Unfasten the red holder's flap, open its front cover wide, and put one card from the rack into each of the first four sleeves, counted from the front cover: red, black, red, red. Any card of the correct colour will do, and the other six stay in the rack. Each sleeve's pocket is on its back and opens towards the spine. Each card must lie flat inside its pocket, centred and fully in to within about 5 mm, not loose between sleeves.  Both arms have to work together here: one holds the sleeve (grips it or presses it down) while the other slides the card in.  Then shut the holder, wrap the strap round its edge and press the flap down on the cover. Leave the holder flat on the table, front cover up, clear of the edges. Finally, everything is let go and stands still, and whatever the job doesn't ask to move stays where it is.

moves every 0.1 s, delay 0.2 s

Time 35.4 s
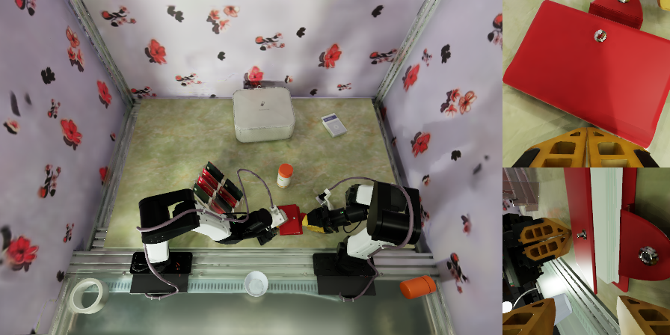C559 R544730325414551494551586497040 L521740329565569531543500410000

R501507501505499498500 L501497508502494499500
R501507501505499498500 L501497507502495499500
R501506500504499498500 L501497508502495499500
R501505501504499498500 L501497508502495499500
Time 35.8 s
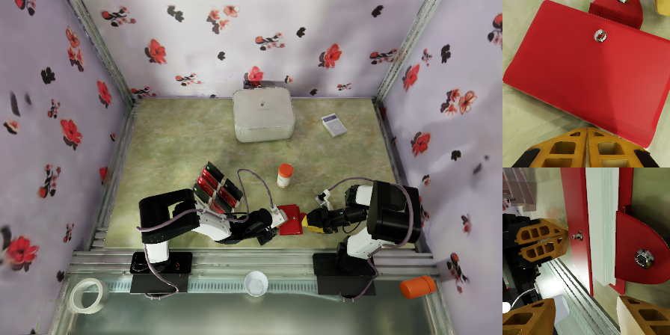C559 R544731325414551494551586498040 L521740329565569531543500410000

R502503501503499498500 L501497508502495499500
R502502501502499499500 L501497508502494499500
R501502500 L501497507502495499500
L501497508502495499500
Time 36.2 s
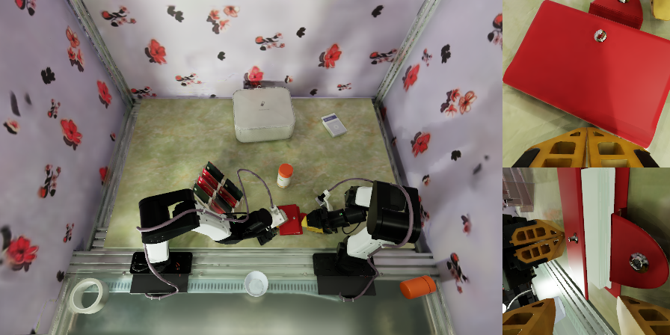C559 R544732325415552495552586500040 L521740329565569531543500410000

L501497508502495499500
L501497508502495499500
L501497507502495499500
R495499496 L501497507502495499500
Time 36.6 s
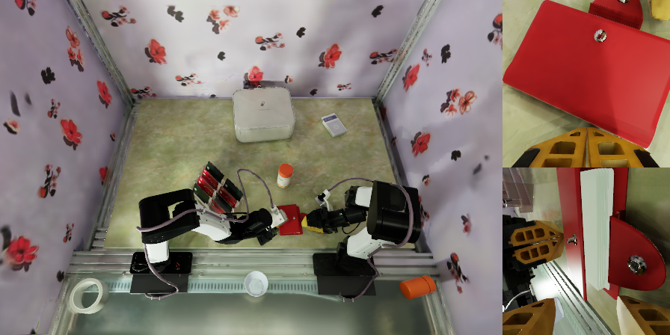C559 R544732325415552495552585501040 L521740329565569531543500410000

R490497493500499500500 L501497508502495499500
R490497494 L501497507502495499500
R489496500 L501497508502494499500
R489497504499503501500 L501497508502494499500
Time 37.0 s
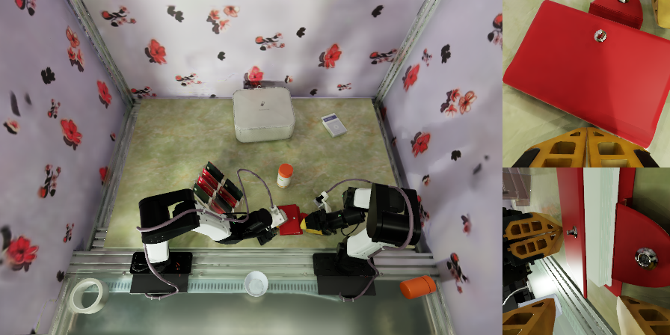C559 R542733322416553492553584504040 L521740329565569531543500410000

R488496504499503501500 L501497508502495499500
R490495506500504502500 L501497508502495499500
R490494507500504503500 L501497507502495499500
R489494506499504503500 L501497507502495499500
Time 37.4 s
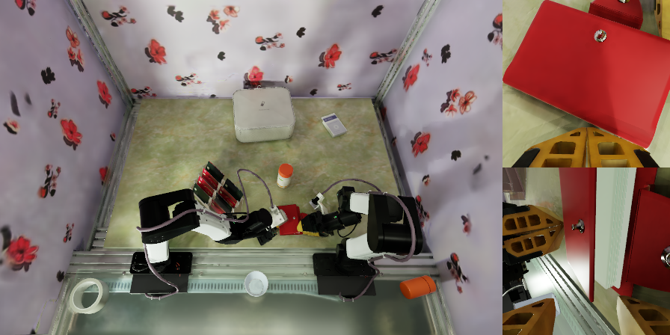C559 R540733321417555491555583504040 L521740329565569531543500410000

R488493505500504504500 L501497508502495499500
R488493506500504504500 L501497508502494499500
R491493507500504504500 L501497508502494499500
R494493507500503504500 L501497508502495499500
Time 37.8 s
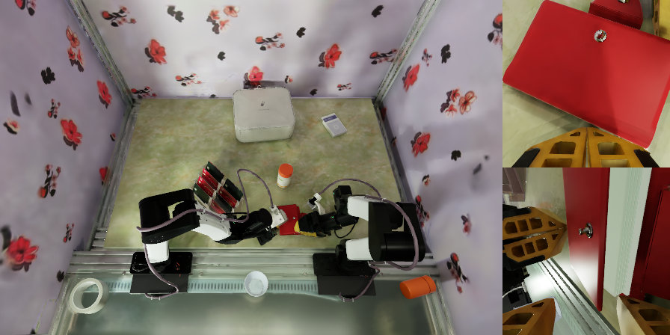C559 R538733321417556492556583504040 L521740329565569531543500410000

R495494506500503504500 L501497508502495499500
R496494505501502504500 L501497507502495499500
R496494505501502504500 L501497508502495499500
R496494505501502504500 L501497507502495499500
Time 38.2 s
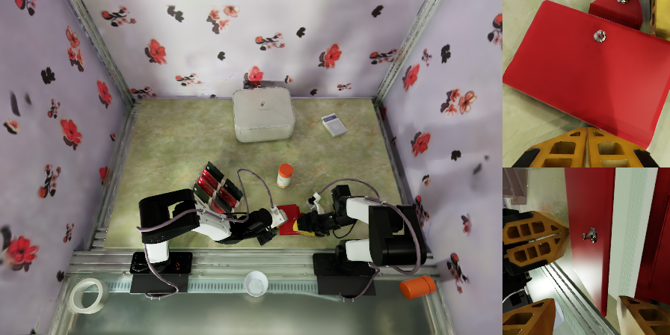C559 R537733322417556493556583502040 L521740329565569531543500410000

R496494504501501503500 L501497507502495499500
R497495503 L501497507502495499500
R499497502 L501497508502495499500
L501497508502494499500
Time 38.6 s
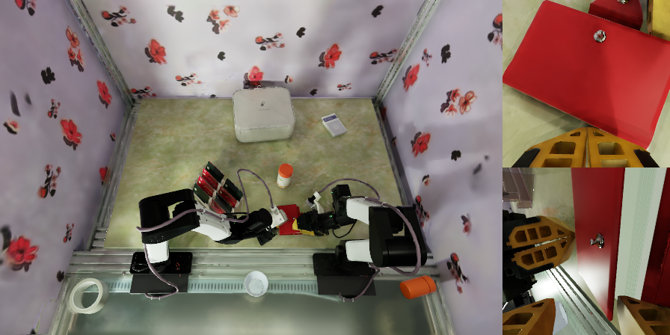C559 R536732323416554494554584502040 L521740329565569531543500410000

L501497507502495499500
L501497508502495499500
L501497508502495499500
R497496502 L492486504501494500500
R494492502 L483475500501494502500
R493490503 L478470498500493503500
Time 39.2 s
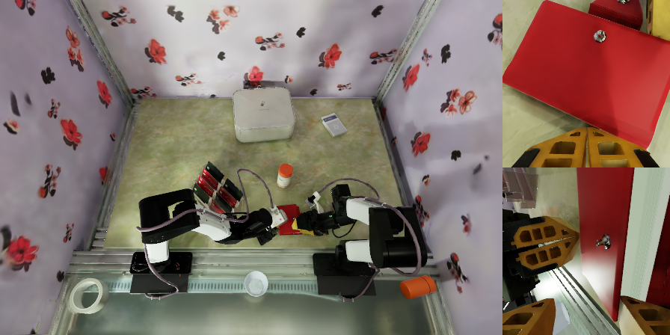C559 R536731323415553494553585502040 L521740329565569531543500410000

R491488504 L470465498501493502500
R489488504 L469462501502492498500
R488488504 L475458505503492494500
R485488505 L479454506504492492500
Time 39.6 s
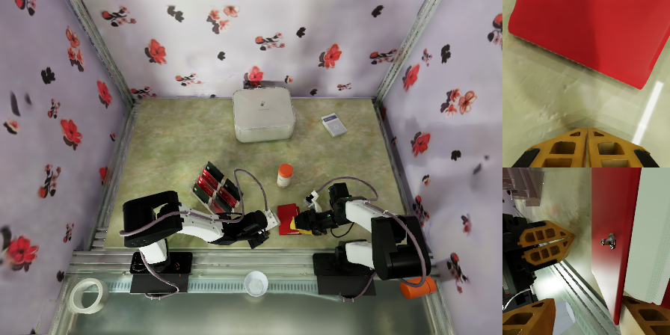C559 R533728322416553492553585502040 L507740323554580527543501410000

R483489505 L484450508505492489500
R484491506501503499500 L487450510506492488500
R480493507501504499500 L499455513506492487500
R475496507501505498500 L511461515507493486500
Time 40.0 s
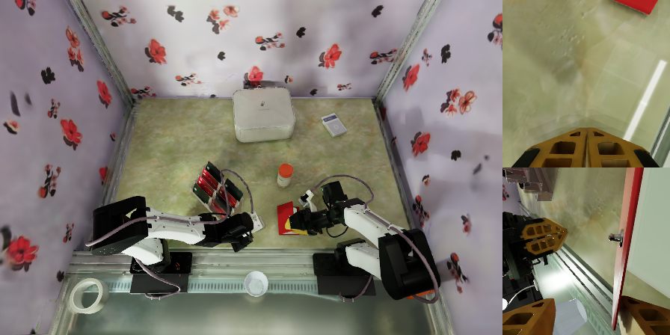C559 R528725321415552491552585503040 L495737320548584525544502410000

R470501506501505498500 L518465517507493485500
R468506508501507498500 L521464519508493484500
R469513512503508494500 L524462519508493483500
R469517515504509491500 L525461520509493482500
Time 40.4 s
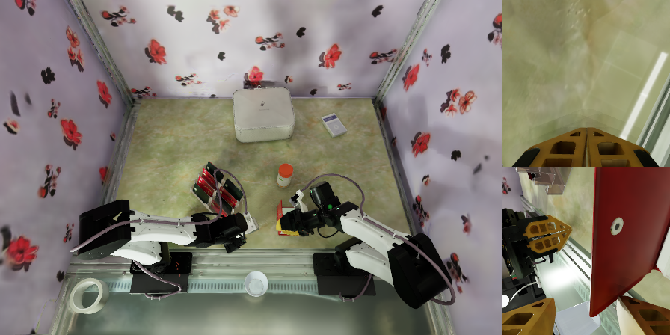C559 R519723318416552487552585503040 L490737319545586524544502410000

R478513518506509493500 L525462519508494483500
R484513522508509492494 L523466518508494484500
R487512523509508492494 L520473516507495487500
R487514520509506491488 L516480512505497490500
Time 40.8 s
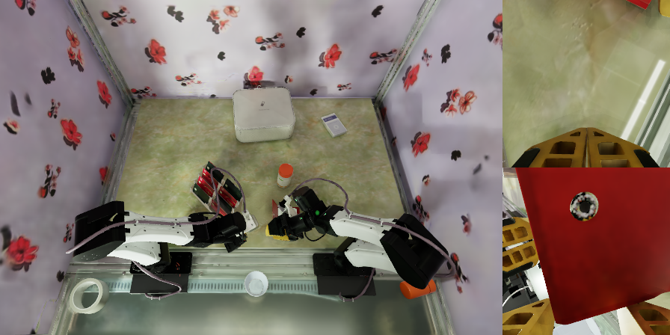C559 R513729316421559485560580500039 L492733320549583527546501411000

R490512519509506492490 L512487507503499494500
R495515521510507490488 L507492504502500496500
R499518521511508488490 L504496501
R502521521510508487494
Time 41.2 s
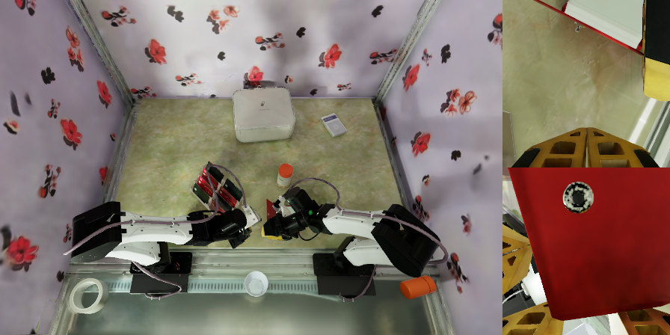C559 R509730316423562484563578501026 L496728323555577532549501413000

R504522519509508486500
R505521517508507486500 L499502498
R501514514507505489500 L499502498
R499509513507504491500 L499502498
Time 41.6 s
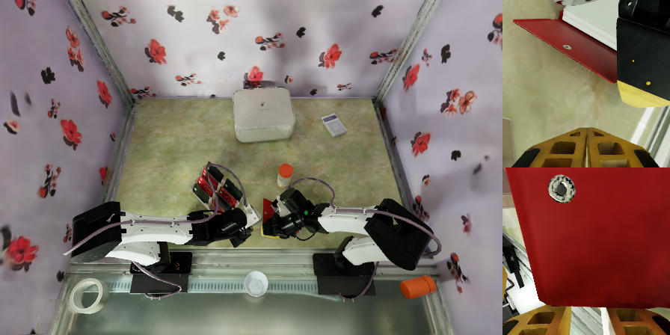C559 R509735318430570489570571502018 L497727324557576533550501413000

R499506512506504493500 L499502499
R500505511505503494500 L499502499
R500504511504503496500 L499502499
R500503510504503497500 L499502499
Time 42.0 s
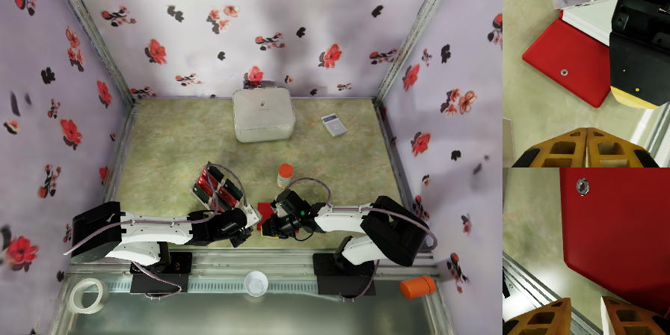C559 R509737319434575491575566503018 L497727324557576533550501413000

R499503510504503497500 L499502499
R499502510504503497500 L499502499
R499502509504503498500 L499501499
R500502507503502498500 L499501499
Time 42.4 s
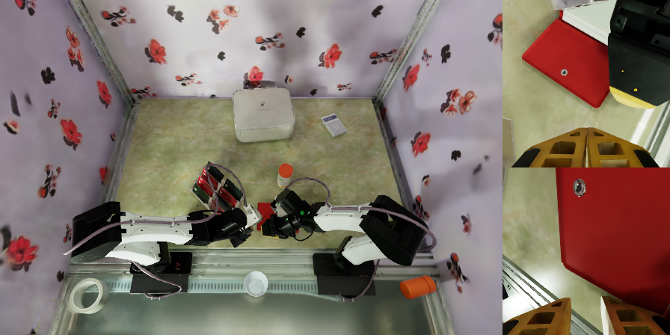C559 R509738319435576492576565503018 L497727324557576533550501413000

R500501504 L499502499
R500501503 L499501499
L499501499
L499501499
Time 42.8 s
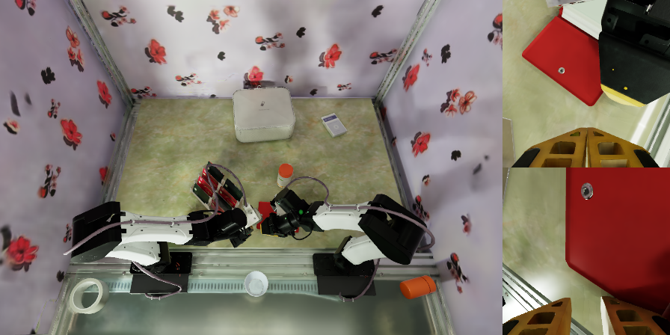C559 R509738321437577495577564504018 L497727324557575533550501413000

L499501499
R500489500 L499501499
R500478501 L499501499
R509470508 L500506502499497501500
R518465513 L500512505499494502500
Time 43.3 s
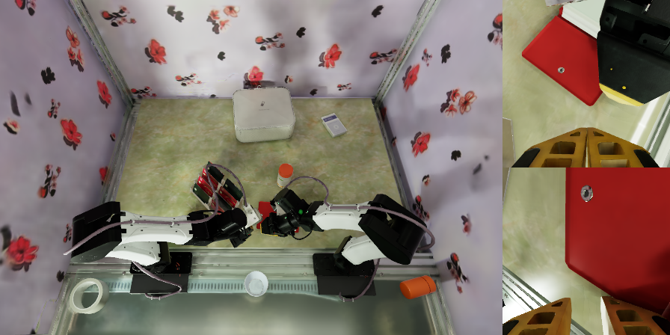C559 R509737322438578495578562503018 L497727324557575533549501413000

R524473511 L501514506499493502500
R524474509499494497504 L501518509499490502500
R520472507500489495500 L502518512499488501500
R515471506501488496500 L502515512499489500500
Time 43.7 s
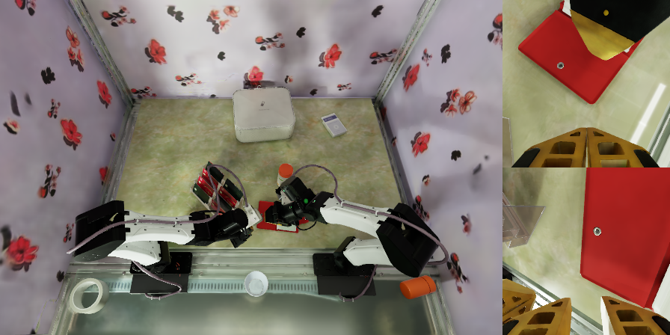C559 R514728330439579501579561502020 L497730324554577534551501414000

R508469509503486494500 L502515513500488500500
R505473508503484490500 L503515514500487500500
R503477508503485489500 L502515514500487500500
R498478511505486488505 L504515511500490500500
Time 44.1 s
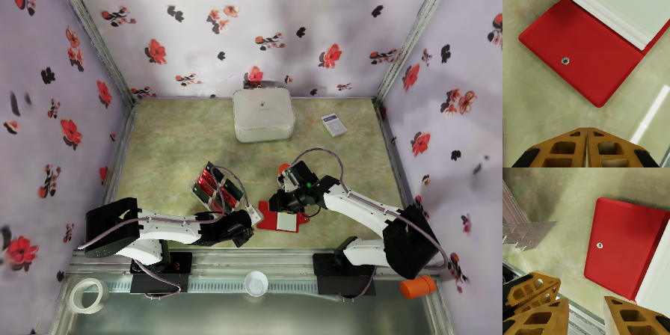C559 R515717337444583501582556513022 L497734326550578537557501418000

R495480511506486485505 L507514509501492499500
R494483509505488486500 L508513508501493498500
R484485504506487486500 L511509506501494498500
R479489500506487485500 L515504505501495498500
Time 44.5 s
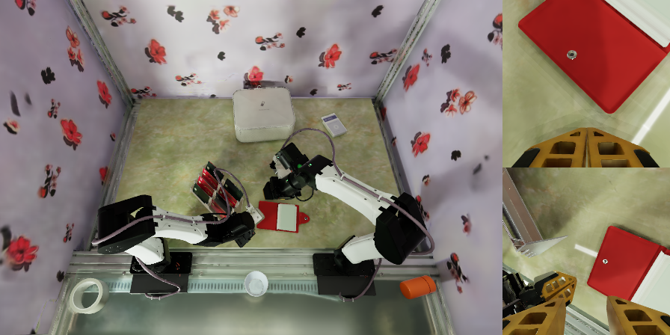C559 R512709345452588503585546525026 L498738327547579538561502421000

R478493498505488486500 L515502505501496498500
R475495497506489486505 L518500504501496498500
R475497496507489485506 L519500502501496499500
R476498495507490486500 L517501501501497499500
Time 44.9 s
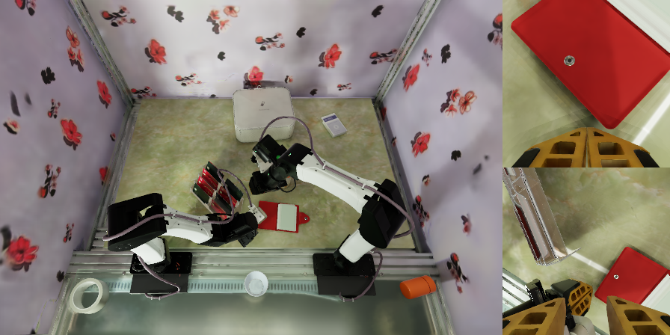C559 R502704347462592506586533539027 L500740328547579539563501422000

R474499495507490486500 L511502502501496500500
R474499496508490484500 L505503502501496500500
R477500497507491485500 L504504502501496500500
R475502496508490484500 L501497502501497500500
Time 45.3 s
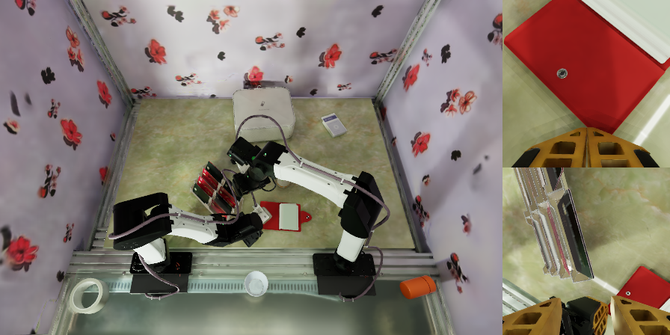C559 R488702347474596512584517552032 L504739328548578540563501422000

R477504496508490483500 L498490503500497500500
R480504497507490484500 L497488503500497501500
R491515498507490483500 L501484498500501501500
R504523501506491483500 L505484493500504501500
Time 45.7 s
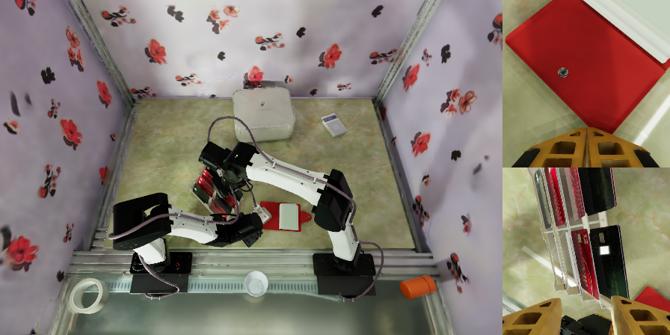C559 R476702348481596519580504560032 L503739328548578540563501423000

R509526503506492484500 L506486491499506502500
R507524504505492486500 L506489490499507503500
R505516501504494490500 L505493490499506503500
R505511499502495493500 L506493489499507502500
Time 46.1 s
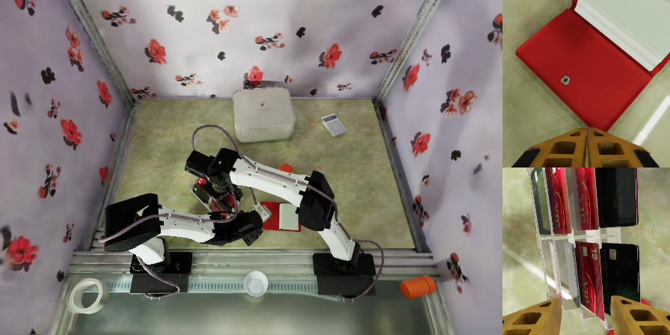C559 R473707349491596525575490565032 L504734328549578540562501422000

R505506498500497495500 L505493489498507502500
R505505498499497496500 L507491489498508502500
R504505498499498496500 L508489489499508501500
R504505497499498496500 L508490489499508501500
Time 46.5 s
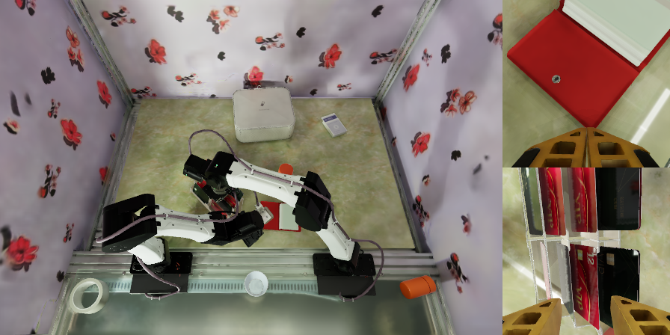C559 R473709349495596528572484567032 L505733326549579536558502418000

R504505497499499497500 L507491488499508502500
R504504497499499497500 L507492490499506501500
R503503498 L506493492499505501500
R503502498 L504495493499503501500
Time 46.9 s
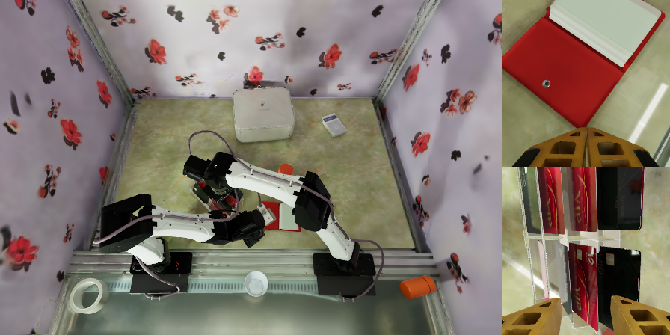C559 R474710349496596528571483568032 L506731324551580533552502415000

R502502499 L504495494
L504495495
L504495496
L503496497
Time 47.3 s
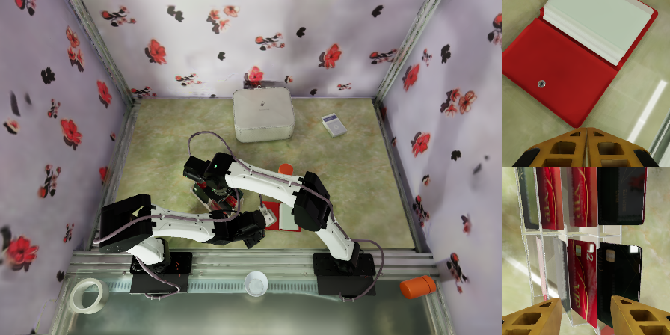C559 R474710349497596527571482569032 L506730323550580532551502414000

L502498497
L501499498
hold
hold
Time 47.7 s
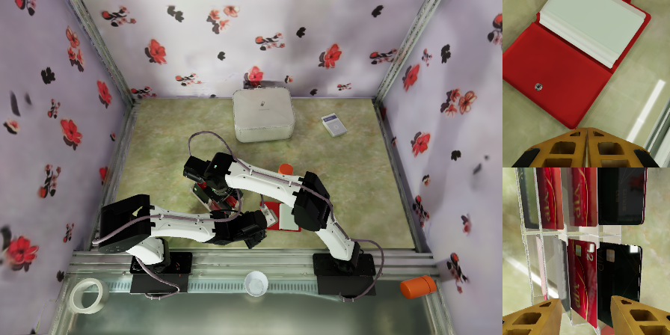C559 R474710349497596527571482569032 L507729322551580531550502414000

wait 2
R501503500
R502506500499500499500
R503508499
R504510499499500498500
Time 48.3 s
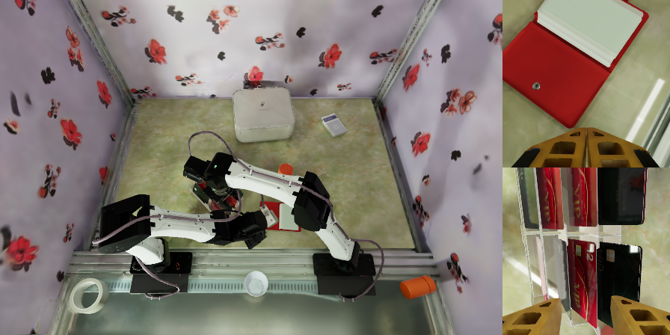C559 R474711349498596527571482569032 L507729322551580531550502413000

R504512500498500498500
R502510501499500498500
R501508501
R501507501
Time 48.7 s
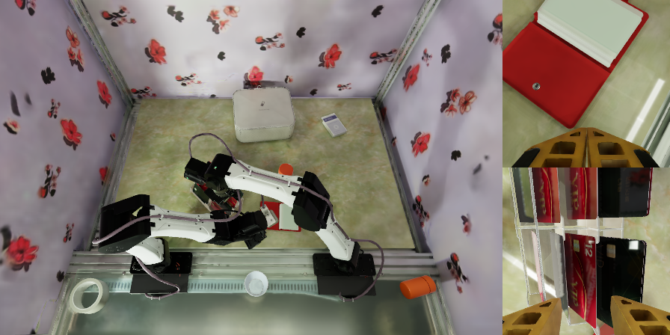C559 R476712348500597526570481569032 L507729322551580531550502413000

R501505501
R501504501
R501504501
R501504501
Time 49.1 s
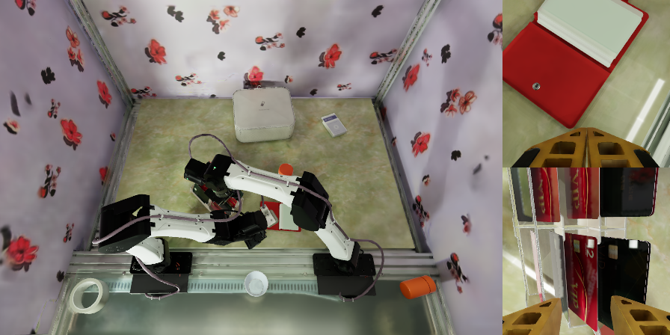C559 R476714348501597526570481569032 L507729322551580531550502413000

R500503501
R499502502
R498501502
R498501502
R499501502
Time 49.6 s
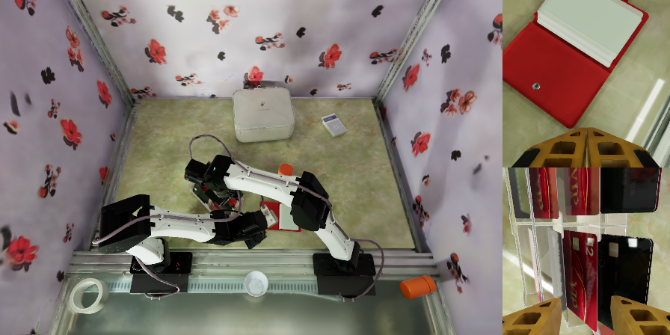C559 R476714348502597525569481569032 L507729322551580531550502413000

hold
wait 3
R500504500 L500500500500500499490
R500508499499500499500
R500511499498500497500
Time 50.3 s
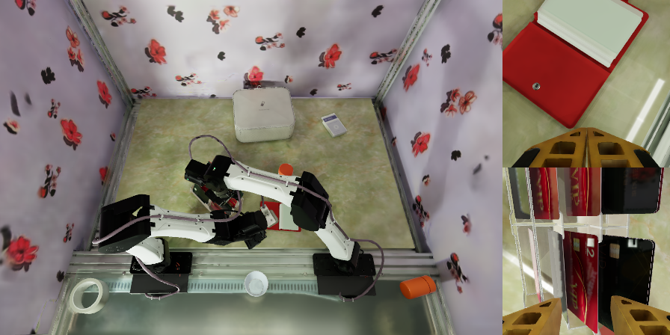C559 R476715348501597525569481569032 L507729322551580531550502413000

R500511499498500497500
R499508500
R498501500
R498499500500500501489
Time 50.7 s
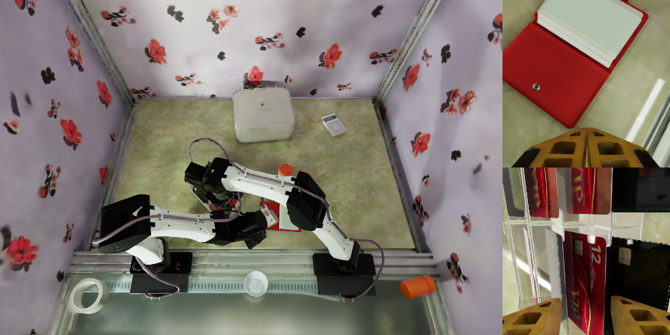C559 R476720348505597524569479570032 L508729322551580531550502413000

R498501500499500500489
R499502500499500500483 L498502500
R499504500499500499488 L497502500
R499501499499500500484 L497503500
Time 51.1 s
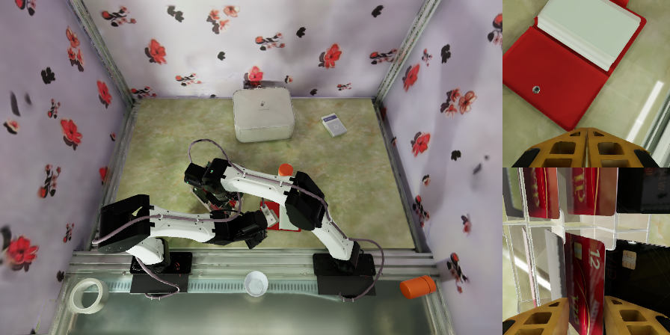C559 R476720348505597524569479570019 L508729322552580531550501413000

R499500499499500500489 L497503500
R502502500500500499495 L498503499
R503502500 L498502500
R500491496501500501500 L499502500
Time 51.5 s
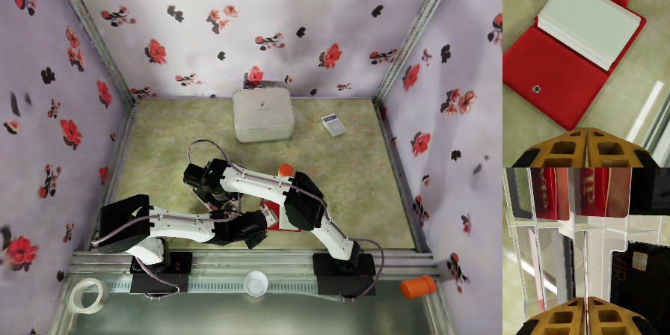C559 R475720347504597523568480570000 L508729322552580531550501413000

R497480493502499504500
R498465493503499507500
R501451495504500511500
R501448495505500511500
R500438492506499514500
R498437489506498515500
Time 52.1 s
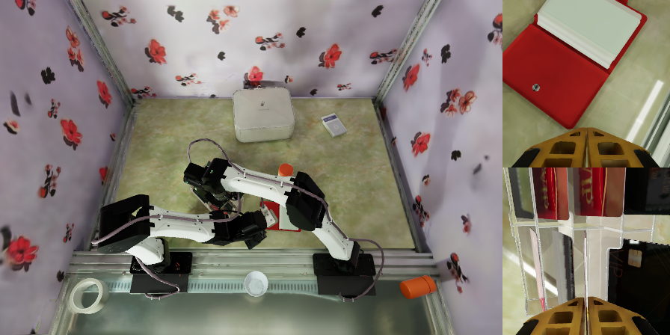C559 R475716347501597525569481570000 L508729322552580531550501413000

R499445489505498513500
R512450492501502513500
R526454495497506514500
R532457497495509515500
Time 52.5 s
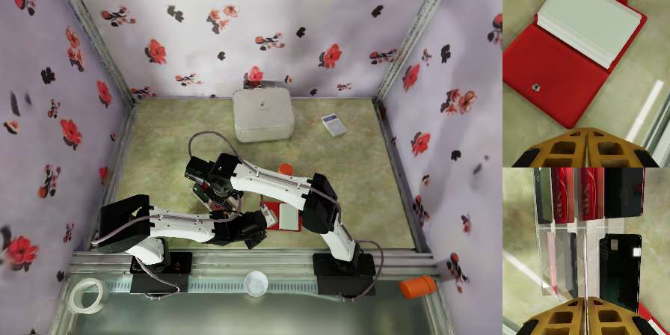C559 R475703346490595529569485570000 L508729322552580531550501413000

R536461501493512518500
R537468505492513520500
R534476504492512519500
R531480503492511521500
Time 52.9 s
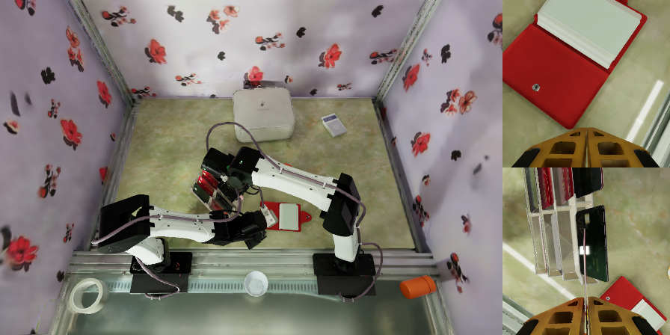C559 R488697346486596524577495564000 L508729322552580531550501413000

R529482502493511522500
R527483500494510522500
R526483498494510523500
R525486495494510523500
